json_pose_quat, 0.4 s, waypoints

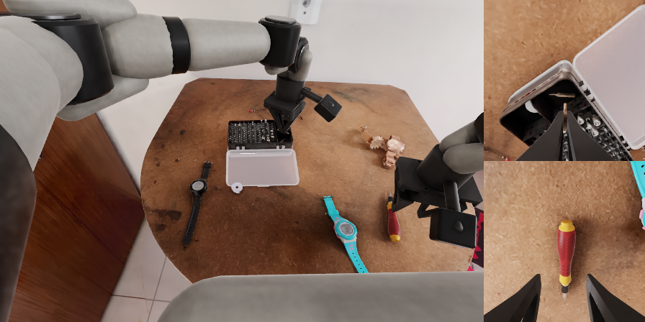R 291 -238 64, 0 0 -100, 32 95 0, 40. L 510 -40 75, -1 1 -100, -82 57 2, 3. Base. Camera 66 58 443, 68 0 -73, -1 -100 -2
{"right": {"position": [0.291, -0.238, 0.064], "rotation": [0.000, 0.161, 0.987, -0.003], "gripper": 0.040}, "left": {"position": [0.510, -0.040, 0.075], "rotation": [0.002, 0.463, -0.886, -0.008], "gripper": 0.003}, "base": [0.000, 0.000, 0.000]}

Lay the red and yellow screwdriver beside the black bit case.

{"right": {"position": [0.291, -0.237, 0.061], "rotation": [0.000, 0.161, 0.987, -0.001], "gripper": 0.039}, "left": {"position": [0.513, -0.041, 0.075], "rotation": [-0.001, 0.463, -0.886, -0.003], "gripper": 0.000}}
